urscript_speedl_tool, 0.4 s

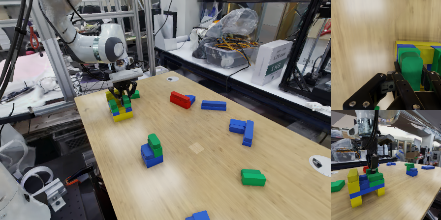R -216 422 726, 0 100 -2, -89 -1 -46, 31. Camera 508, -3 56 83, 100 5 0

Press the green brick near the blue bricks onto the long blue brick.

speedl(in_tool([0.005, 0.003, 0.031, 0.00, 0.00, 0.00]), a=5)
rq_move(255)
